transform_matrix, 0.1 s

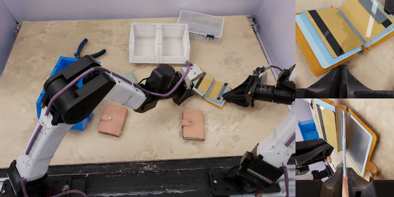R 294 -320 36, 47 79 -40, -20 -34 -92, 6. L 324 -195 19, 37 -86 -37, -92 -40 1, 0. Camera -119 -15 702, 53 -2 -85, -4 -100 0
right matrix: 0.860 -0.203 0.468 0.294 -0.510 -0.341 0.789 -0.320 0.000 -0.918 -0.397 0.036; gripper: 0.006
left matrix: 0.149 -0.918 0.367 0.324 -0.333 -0.396 -0.856 -0.195 0.931 0.005 -0.365 0.019; gripper: 0.000

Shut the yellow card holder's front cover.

right matrix: 0.864 -0.202 0.461 0.290 -0.503 -0.320 0.803 -0.317 -0.015 -0.925 -0.379 0.032; gripper: 0.000
left matrix: 0.148 -0.915 0.376 0.328 -0.328 -0.405 -0.854 -0.187 0.933 0.003 -0.360 0.019
